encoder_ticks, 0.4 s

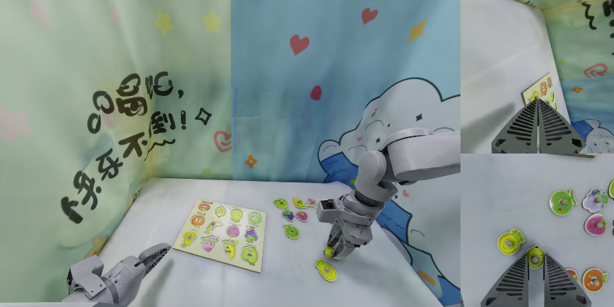R joints 68 -74 -166 -138 39 -56 32, 171 -310 24, 0 1 -100, 98 -18 0, 32. L joints 135 -3 -34 -147 -102 47 14, 156 220 69, 80 -34 -50, 38 -35 85, 0. Base. Camera -119 25 584, 84 0 -54, 0 -100 0
2822,1211,160,474,2489,1416,2415,32,3587,2012,1665,380,892,2580,2212,0,0,0,2048

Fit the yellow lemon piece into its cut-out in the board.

2815,1209,162,471,2487,1412,2405,26,3587,2012,1665,380,892,2580,2212,0,0,0,2048
